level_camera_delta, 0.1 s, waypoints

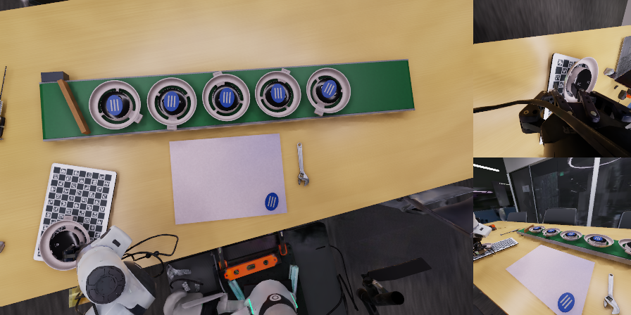R -358 847 -214, -46 89 -1, -89 -46 -2, 39. Camera 893, 9 99 6, 100 -9 0

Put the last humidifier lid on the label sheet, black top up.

R500500500499501499501
